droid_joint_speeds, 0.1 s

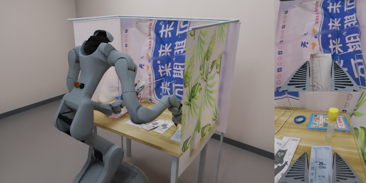R joints -72 -26 15 -119 14 -59 21, 476 -350 37, 63 13 -77, 21 -98 0, 83. L joints 64 11 30 -82 9 -38 42, 543 134 241, 96 9 27, 10 -100 0, 71. Camera -992 -1146 915, 72 61 -34, 65 -76 0

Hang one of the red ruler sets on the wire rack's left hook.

[0.00, 0.00, 0.00, 0.00, 0.00, 0.00, 0.00, 0.32, -0.34, -0.10, 0.00, 0.37, -0.13, -0.04, -0.09, 0.44]
